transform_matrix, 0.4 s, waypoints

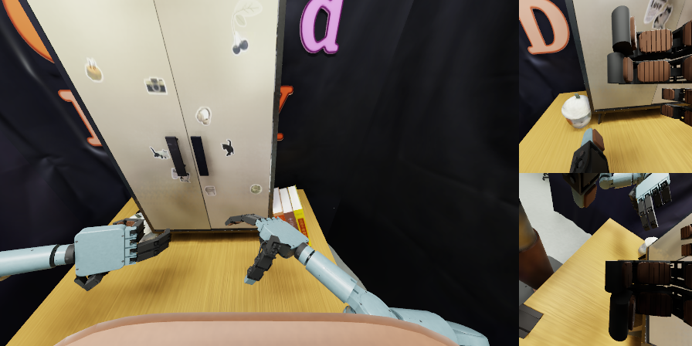R 298 31 324, -38 52 -76, -91 -34 22, 143, tips -79 -43 124, -124 -202 94, -99 -215 89, -14 -82 61, 5 -92 52. L 366 385 285, 76 41 -50, 51 -86 6, 114, tips -78 57 117, -104 184 107, -79 197 103, -12 83 61, 8 91 52. Base. Camera 53 -1 755, 83 0 -56, 0 -100 0
right matrix: 0.142 -0.914 -0.380 0.298 -0.782 -0.339 0.524 0.031 -0.607 0.222 -0.763 0.324; gripper: 0.143; thumb: -0.079 -0.043 0.124; index: -0.124 -0.202 0.094; middle: -0.099 -0.215 0.089; ring: -0.014 -0.082 0.061; little: 0.005 -0.092 0.052
left matrix: 0.403 0.509 0.761 0.366 0.303 -0.858 0.414 0.385 0.864 0.064 -0.500 0.285; gripper: 0.114; thumb: -0.078 0.057 0.117; index: -0.104 0.184 0.107; middle: -0.079 0.197 0.103; ring: -0.012 0.083 0.061; little: 0.008 0.091 0.052
base: 0.000 0.000 0.000

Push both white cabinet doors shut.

done
